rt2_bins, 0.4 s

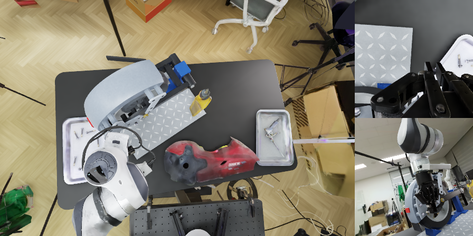R 437 277 176, 2 5 -100, -49 87 4, 13. Camera 461 135 904, 15 -15 -98, -13 -98 13

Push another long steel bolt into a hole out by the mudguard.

0 142 89 148 130 128 118 255
